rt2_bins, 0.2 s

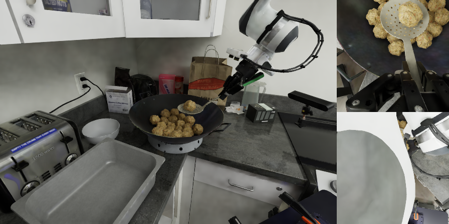R 539 -141 233, 26 50 -82, 89 -46 -1, 18. Camera 47 362 492, 80 -39 -46, -44 -90 1

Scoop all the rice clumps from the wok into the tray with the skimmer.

0 126 150 135 128 127 140 255
